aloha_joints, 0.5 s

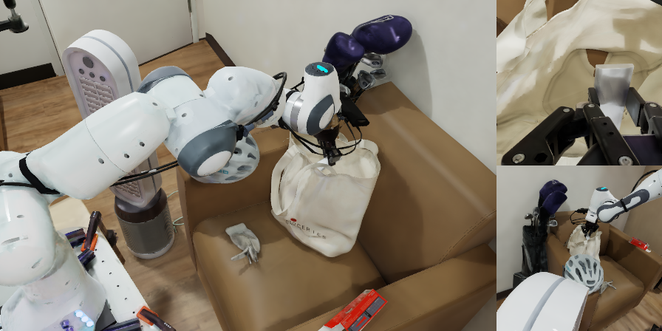R joints -11 66 18 -66 -32 140 -142, 795 2 90, 20 -8 -98, -34 -94 1, 33. Camera 35 -584 1050, 42 54 -73, 79 -61 0
[-0.189, 1.157, 0.309, -1.161, -0.565, 2.443, -2.485, 0.38]

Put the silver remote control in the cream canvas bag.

[-0.136, 1.429, 0.300, -0.859, -0.615, 2.472, -2.486, 0.21]
